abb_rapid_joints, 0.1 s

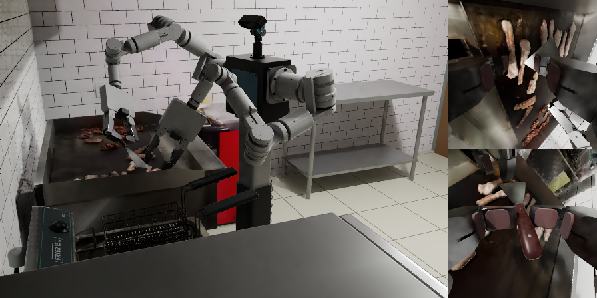R joints 28 99 81 43 -121 -66 51, 683 -40 475, 24 66 -71, 87 18 46, 0. L joints 13 88 -30 -101 -50 104 -147, 595 78 418, 48 -25 -84, 76 -37 54, 71. Torso joints 338. Base. Camera 1294 1546 1069, -54 -77 -34, -81 58 0
T_ROB_R: MoveAbsJ [28.1,98.9,81.0,43.1,-121.1,-65.8,51.5], vmax, fine, tool0;
T_ROB_R: g_MoveTo 0.0;
T_ROB_L: MoveAbsJ [13.1,88.3,-30.4,-100.9,-50.2,104.3,-146.5], vmax, fine, tool0;
T_ROB_L: g_MoveTo 70.7;
Set_torso [338.0];
Set_base [0.0,0.0,0.0];

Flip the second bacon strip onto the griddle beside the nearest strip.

T_ROB_R: MoveAbsJ [27.4,98.9,81.4,43.1,-120.5,-64.8,48.6], vmax, fine, tool0;
T_ROB_L: MoveAbsJ [13.8,88.3,-29.7,-100.3,-49.5,104.5,-147.4], vmax, fine, tool0;
T_ROB_L: g_MoveTo 70.5;
